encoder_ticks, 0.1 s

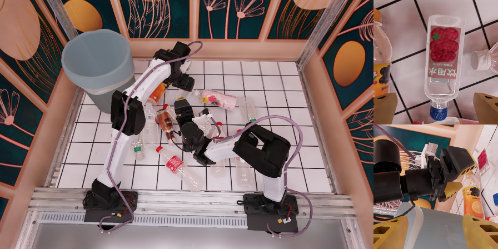R joints 62 111 49 61 50 80, 341 35 176, 98 17 -1, 2 -18 -98, 54. L joints -27 140 137 -66 -2 -6, 492 55 104, 31 -12 -94, -36 -93 0, 76. Camera -154 1 903, 48 2 -87, 3 -100 -1
2752,3308,2601,2748,2620,2962,54,1741,3642,3601,1292,2030,1974,76

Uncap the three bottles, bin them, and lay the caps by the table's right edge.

2752,3308,2601,2748,2620,2962,54,1739,3640,3506,1415,2043,2007,76
